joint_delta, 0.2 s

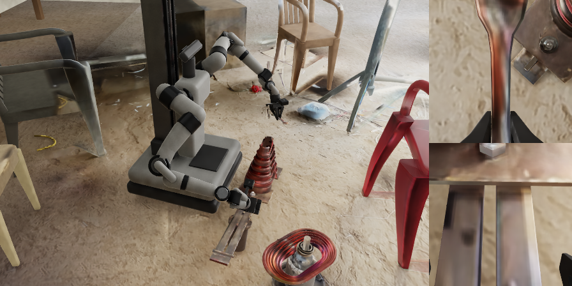R joints 21 55 5 -116 -5 -2 -74, 391 -211 141, 2 64 -77, 100 -1 1, 88. L joints -42 95 -63 -108 42 11 -35, 403 381 286, 32 -34 -89, -76 -65 -2, 13. Torso joints 15. Base. Camera 673 -1472 1372, -27 78 -56, 94 33 0

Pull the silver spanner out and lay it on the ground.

R517533551442543536485501 L540501490554551456543487 B500500500
